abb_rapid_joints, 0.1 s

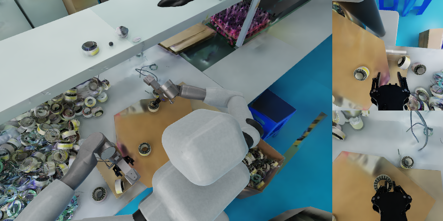R joints 48 45 -54 -100 116 52 -68, 504 -202 93, 44 4 -90, 11 -99 1, 19. L joints -94 55 104 -121 -2 -20 -79, 268 157 121, -14 -6 -99, -11 99 -4, 62. Camera -50 166 1032, 42 -34 -84, -63 -78 0
T_ROB_R: MoveAbsJ [47.7,45.4,-54.3,-100.2,116.3,51.6,-68.1], vmax, fine, tool0;
T_ROB_R: g_MoveTo 18.6;
T_ROB_L: MoveAbsJ [-94.3,55.0,103.9,-121.1,-1.7,-20.2,-78.9], vmax, fine, tool0;
T_ROB_L: g_MoveTo 61.6;

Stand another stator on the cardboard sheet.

T_ROB_R: MoveAbsJ [48.6,46.0,-58.6,-99.1,113.9,49.0,-64.1], vmax, fine, tool0;
T_ROB_R: g_MoveTo 0.0;
T_ROB_L: MoveAbsJ [-96.8,59.3,106.7,-123.5,3.7,-37.6,-79.0], vmax, fine, tool0;
T_ROB_L: g_MoveTo 62.1;
